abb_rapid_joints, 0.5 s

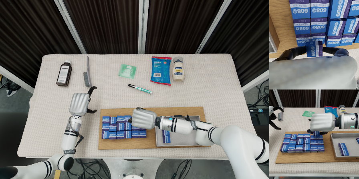R joints 67 -97 -15 -59 -105 63 -16, 389 -22 69, 26 16 -95, -3 99 15, 32, tips -3 97 119, -14 128 140, -19 78 87, -34 80 74, -52 78 70. L joints -30 -105 -13 -66 72 71 21, 480 196 90, 41 -56 -72, 85 -4 52, 105, tips 9 67 142, 20 161 140, 24 79 86, 38 78 74, 53 77 64. Camera 198 -2 873, 40 0 -92, 1 -100 0
T_ROB_R: MoveAbsJ [66.8,-97.0,-15.1,-58.6,-105.1,62.9,-15.7], vmax, fine, tool0;
T_ROB_R: g_MoveTo 32.2;
T_ROB_R: Set_thumb [-2.9,96.6,119.2];
T_ROB_R: Set_index [-14.3,127.5,139.7];
T_ROB_R: Set_middle [-19.2,78.4,86.8];
T_ROB_R: Set_ring [-34.3,79.9,73.9];
T_ROB_R: Set_little [-51.7,78.1,69.7];
T_ROB_L: MoveAbsJ [-30.4,-105.4,-13.1,-65.6,72.0,70.8,21.3], vmax, fine, tool0;
T_ROB_L: g_MoveTo 104.9;
T_ROB_L: Set_thumb [8.7,66.8,142.3];
T_ROB_L: Set_index [19.8,161.0,139.7];
T_ROB_L: Set_middle [24.0,78.6,86.5];
T_ROB_L: Set_ring [37.9,78.5,74.2];
T_ROB_L: Set_little [53.4,77.1,64.1];

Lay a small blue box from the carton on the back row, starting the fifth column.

T_ROB_R: MoveAbsJ [64.2,-101.7,-14.8,-54.4,-104.0,62.3,-17.1], vmax, fine, tool0;
T_ROB_R: g_MoveTo 21.4;
T_ROB_R: Set_thumb [-2.9,96.5,119.4];
T_ROB_L: g_MoveTo 105.0;
T_ROB_L: Set_thumb [8.7,66.7,142.3];
T_ROB_L: Set_little [53.3,77.1,64.0];
